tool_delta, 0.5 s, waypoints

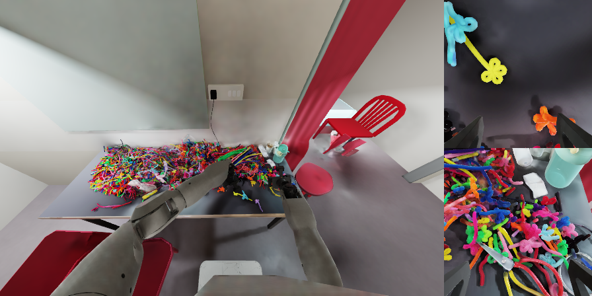R 358 745 428, 9 63 77, 99 -14 0, 89. L 51 813 394, 9 98 -15, -87 0 -49, 64. Base. Camera 899, 0 73 69, 100 1 0

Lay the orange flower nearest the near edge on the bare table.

R500500500500500500499 L437550497501500494501 B500500500
